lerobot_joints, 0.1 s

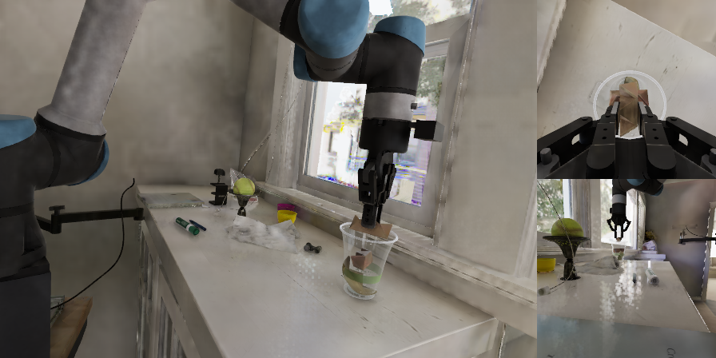R joints -235 -70 97 -118 -89 26, 454 -410 140, 1 0 -100, -99 -15 -1, 19. Camera -32 -631 248, 71 69 -13, 70 -70 11
{"j1.pos": -235.1, "j2.pos": -69.6, "j3.pos": 97.4, "j4.pos": -117.9, "j5.pos": -89.1, "j6.pos": 26.2, "grip.pos": 22}

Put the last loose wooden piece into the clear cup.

{"j1.pos": -235.1, "j2.pos": -68.2, "j3.pos": 99.0, "j4.pos": -120.8, "j5.pos": -89.1, "j6.pos": 26.1, "grip.pos": 0}
